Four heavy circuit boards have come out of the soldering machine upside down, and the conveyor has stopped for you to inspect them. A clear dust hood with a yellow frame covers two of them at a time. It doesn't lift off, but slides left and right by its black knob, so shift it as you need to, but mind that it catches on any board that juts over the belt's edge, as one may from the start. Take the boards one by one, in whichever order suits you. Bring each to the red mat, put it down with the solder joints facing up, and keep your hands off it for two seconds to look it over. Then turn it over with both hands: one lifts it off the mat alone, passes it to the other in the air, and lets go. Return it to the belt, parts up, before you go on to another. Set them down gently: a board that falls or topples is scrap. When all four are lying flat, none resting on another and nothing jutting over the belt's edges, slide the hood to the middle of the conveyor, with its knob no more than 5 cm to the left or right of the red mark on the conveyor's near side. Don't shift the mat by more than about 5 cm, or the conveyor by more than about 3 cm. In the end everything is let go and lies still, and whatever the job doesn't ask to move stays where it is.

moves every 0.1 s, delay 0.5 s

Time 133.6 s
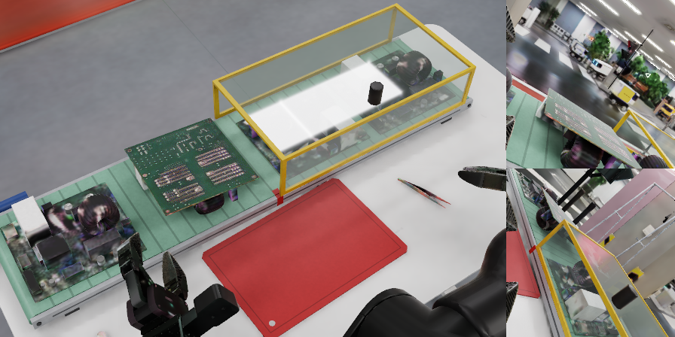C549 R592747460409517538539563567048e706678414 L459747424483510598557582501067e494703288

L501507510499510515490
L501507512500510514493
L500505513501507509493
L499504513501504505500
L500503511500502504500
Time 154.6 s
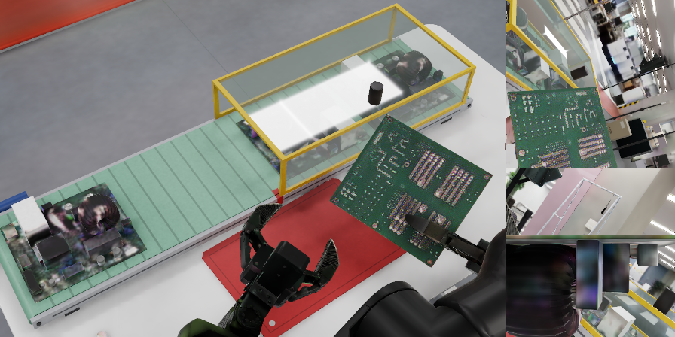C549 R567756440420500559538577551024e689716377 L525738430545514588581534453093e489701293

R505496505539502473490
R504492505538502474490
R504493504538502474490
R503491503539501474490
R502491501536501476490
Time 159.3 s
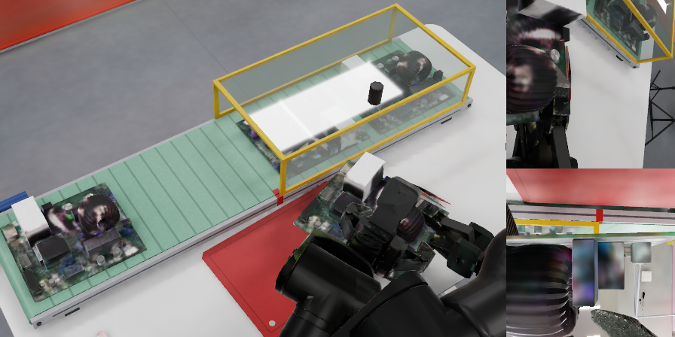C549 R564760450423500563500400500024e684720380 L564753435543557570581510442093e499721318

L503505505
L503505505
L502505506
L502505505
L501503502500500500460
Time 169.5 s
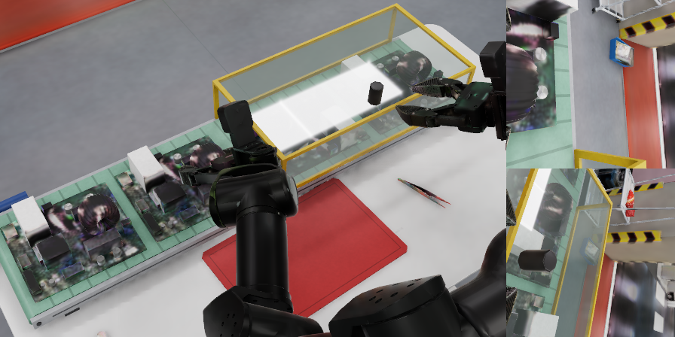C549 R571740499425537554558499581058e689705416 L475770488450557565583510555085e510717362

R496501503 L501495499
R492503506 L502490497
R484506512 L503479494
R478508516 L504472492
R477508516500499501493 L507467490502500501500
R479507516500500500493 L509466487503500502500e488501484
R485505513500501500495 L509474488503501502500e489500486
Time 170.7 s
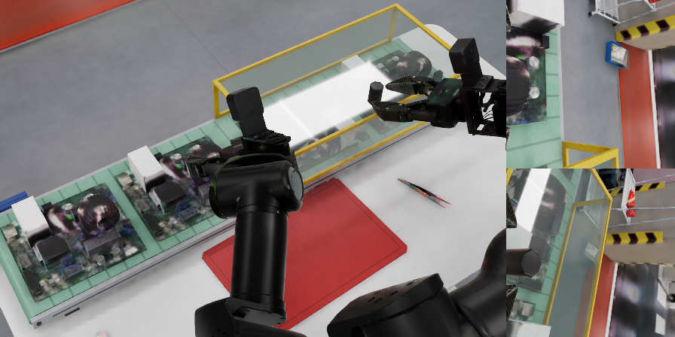C549 R560745507425538554558500581053e677711421 L479756482449555566583510555085e506718356

R500499500500500500474 L502486476504500503500
R493499494499499500490 L496491475
R488499491500499500490 L489491471502500501500
R486499490500499501490 L486493471
R479499485 L488495472501500500505
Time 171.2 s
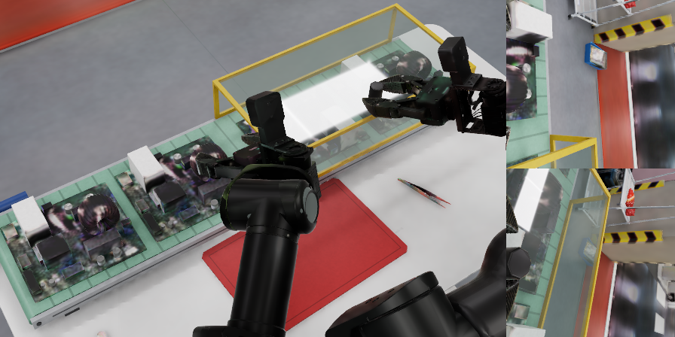C549 R557746510425537554559499581036e673713423 L485744473447546571583510556085e503721346

R472499481 L485494470501500500505
R470499479 L483495470
R469499479 L484495471
R467499477 L484494470
R466499476 L483494470
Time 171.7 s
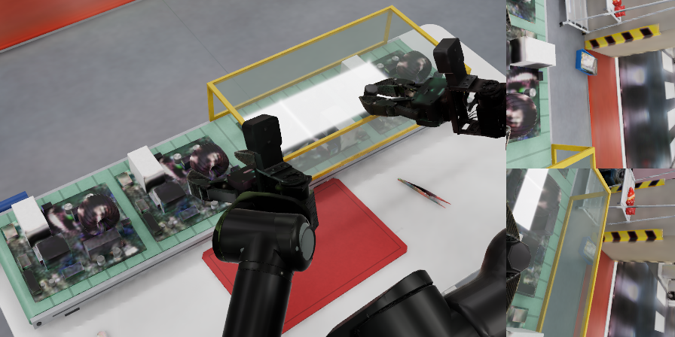C549 R554746508425538555559499581028e671714423 L481740459446542572582510556085e499721331

R467499477 L486496474
R466499476 L488496477
R466500476 L489497478e498490476
R466500476 L491497484e500493482
R466500476e472509492 L494498489
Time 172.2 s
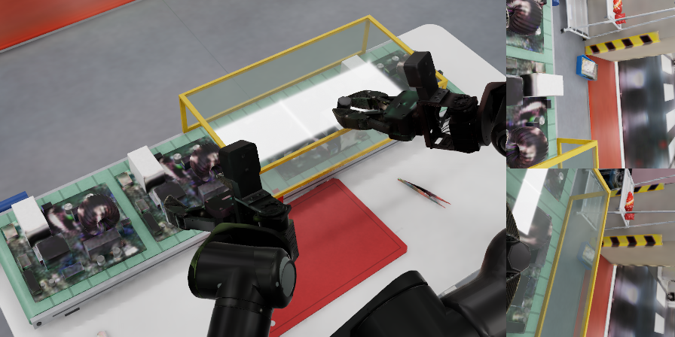C549 R540746499425537555559500581028e662718422 L473737444445542573582510556089e493716315

R466500476e472508491 L496497492
R467500477 L498498495
R467500477 L500498499
R472500480
R478500484
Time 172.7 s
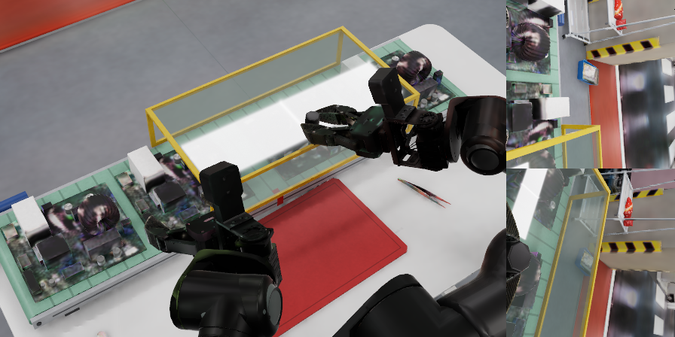C549 R524746489425537555559499581028e650722420 L467736434445542572582510556089e491710304

R482500486
R489500491500499500514e494497504
R495500495500499500513e500497506
R498500496500499500510
hold
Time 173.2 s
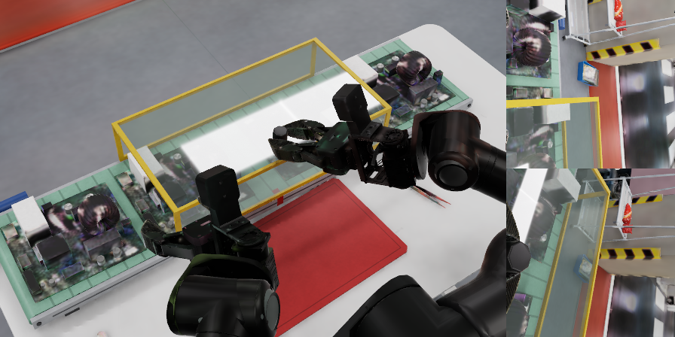C549 R509746480425537555559500581028e638725417 L466736432445542572582510556089e491709302

hold
hold
hold
R505495497500500500508
R511490493500500500508
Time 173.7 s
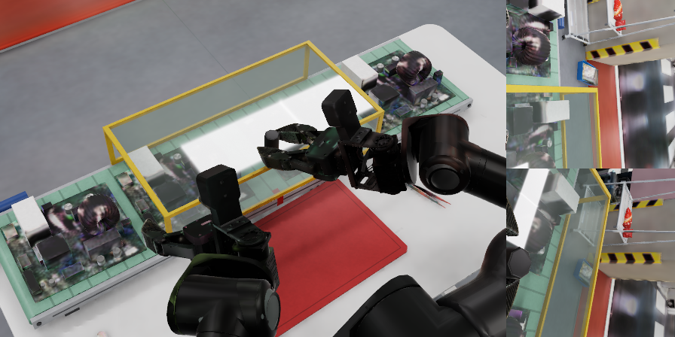C549 R506746477425537554558500581039e636724418 L466736433445542573582510556089e491709302

R518484488500500500525
R523480485500500500522
R521480486500500501516
R519482488500500501525
R518485489500500500521e516498501
R515486491501500500515e513498502
R512489493501500500506
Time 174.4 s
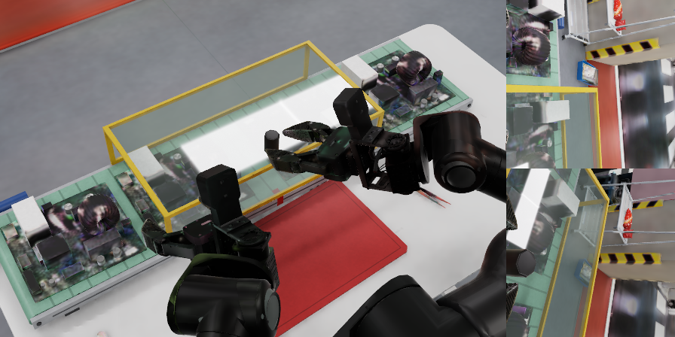C549 R511741473425538554558500582056e640725418 L466736433445542573582510556089e491709302

R510492494
R508494497
R506495498500501500508
R506496498500501500508
R505496497500500500507
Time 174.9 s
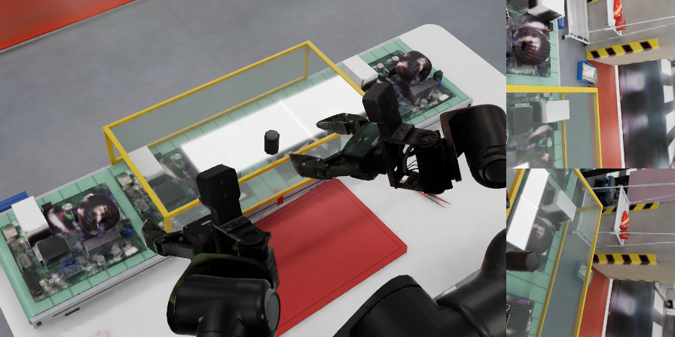C549 R519733467424537553558500582085e648725417 L466736433445542573582510556089e491709302

R506496498
R506496498
R505497499
R502499500
hold
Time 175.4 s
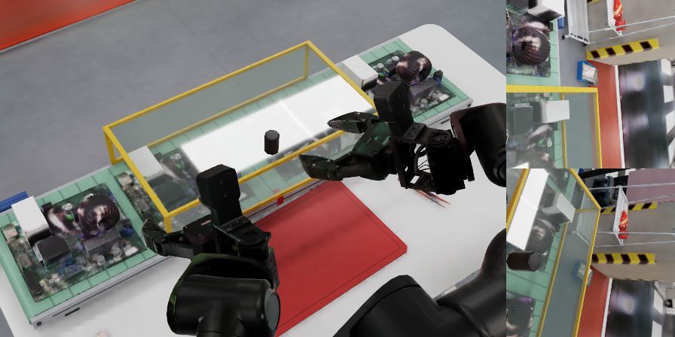C549 R523730464424537554558500582091e651725416 L466736433445542573582510556089e491709302

hold
hold
hold
hold
hold
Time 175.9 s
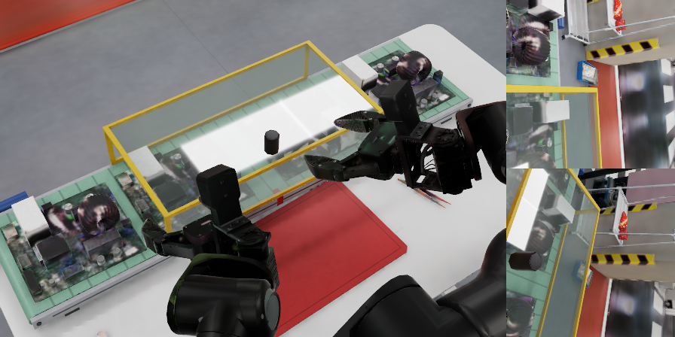C549 R524729463424537554558500582093e652725416 L466736433445542573582510556089e491709302

hold
hold
hold
hold
hold
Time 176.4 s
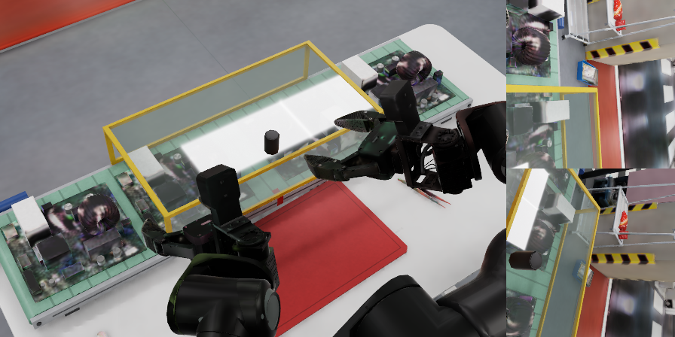C549 R524729463424537554558500582093e652725416 L466736433445542573582510556089e491709302

hold
hold
hold
hold
hold
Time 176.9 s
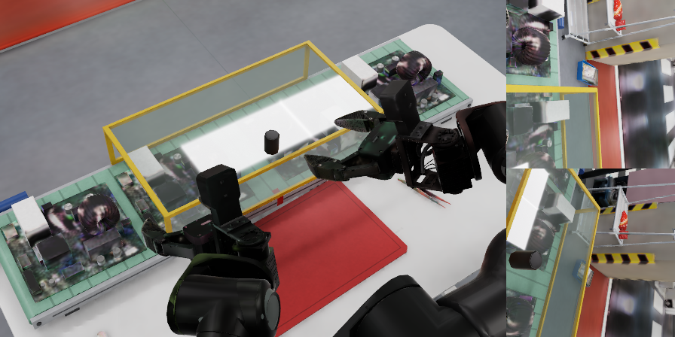C549 R524729463424537554558500582093e652725416 L466736433445542573582510556089e491709302

done
